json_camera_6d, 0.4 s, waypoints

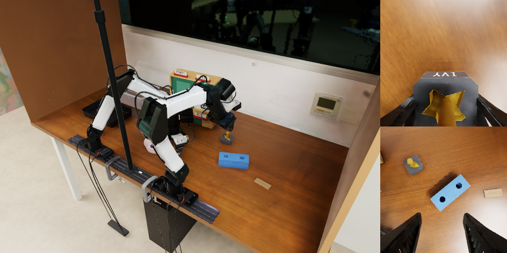R 157 -2 1170, 38 53 76, 65 43 -63, 54. L -76 117 1346, 4 92 39, -88 22 -43, 60. Camera 901, -1 -82 -57
{"right": {"position": [0.157, -0.002, 1.170], "rotation": [0.653, -0.735, 0.181, 0.652, 0.425, -0.627], "gripper": 0.054}, "left": {"position": [-0.076, 0.117, 1.346], "rotation": [0.480, 0.324, -0.815, -0.876, 0.216, -0.430], "gripper": 0.060}}

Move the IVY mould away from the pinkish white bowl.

{"right": {"position": [0.157, -0.002, 1.170], "rotation": [0.653, -0.736, 0.180, 0.652, 0.425, -0.627], "gripper": 0.054}, "left": {"position": [-0.031, 0.052, 1.373], "rotation": [0.441, 0.281, -0.852, -0.888, 0.277, -0.368], "gripper": 0.019}}
